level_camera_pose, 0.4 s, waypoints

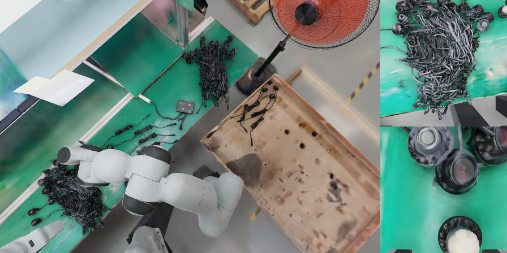R -519 1060 5, 4 100 1, -79 2 61, 51. L -561 792 -309, 0 100 5, 81 -3 59, 78. Camera 1246, 0 99 16, 100 0 0
R370765251504600501421502561051 L360698173500600505581497559078

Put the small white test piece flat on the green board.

R367768252501600500420501560052
